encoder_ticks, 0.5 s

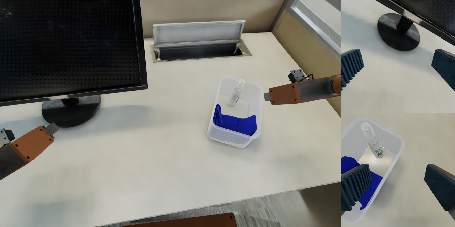R joints 122 -96 -87 -108 -9 104 -12, 519 -279 173, 57 -5 -82, 6 -99 10, 69. L joints -78 -96 99 -136 11 75 -30, 460 391 133, 77 0 -63, 30 -88 36, 88. Camera 215 101 565, 56 -11 -82, -12 -99 5
3433,957,1056,821,1946,3236,1916,69,1159,953,3171,496,2174,2897,1709,88

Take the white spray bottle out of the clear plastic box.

3726,872,1113,1233,1854,3346,2012,66,1159,953,3171,496,2174,2897,1709,88
